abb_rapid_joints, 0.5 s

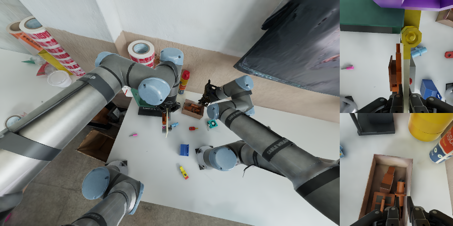R joints -85 -77 -140 -38 109 -64, 383 -319 122, 21 34 -92, 94 -34 9, 16. L joints -122 -89 -101 -93 85 -22, 274 -49 237, -24 4 -97, -15 -99 0, 8. Camera 69 6 762, 37 -13 -92, -15 -99 7
T_ROB_R: MoveAbsJ [-85.0,-77.3,-139.8,-38.4,108.7,-64.2], vmax, fine, tool0;
T_ROB_R: g_MoveTo 16.3;
T_ROB_L: MoveAbsJ [-121.8,-89.5,-100.8,-93.1,84.6,-22.4], vmax, fine, tool0;
T_ROB_L: g_MoveTo 7.5;

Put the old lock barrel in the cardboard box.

T_ROB_R: MoveAbsJ [-85.0,-75.9,-138.8,-40.6,108.6,-64.2], vmax, fine, tool0;
T_ROB_R: g_MoveTo 17.0;
T_ROB_L: g_MoveTo 0.0;
